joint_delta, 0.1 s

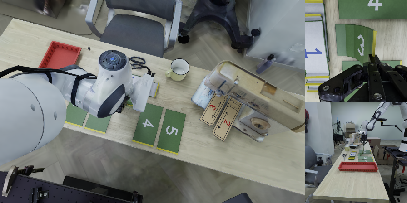R joints -4 22 -9 -127 6 150 -104, 536 -125 154, 0 -1 -100, -100 5 0, 4. Camera 302 -248 910, 34 1 -94, 21 -98 6

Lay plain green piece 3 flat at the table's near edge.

R492498507448514551482497
